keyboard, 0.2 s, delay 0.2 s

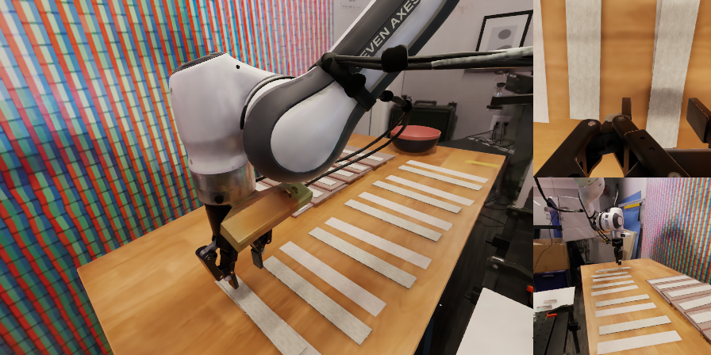R -67 344 342, 4 100 3, -73 5 -69, 49. Camera 396, -4 43 90, 100 9 0

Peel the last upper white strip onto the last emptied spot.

> f13 s4 x1
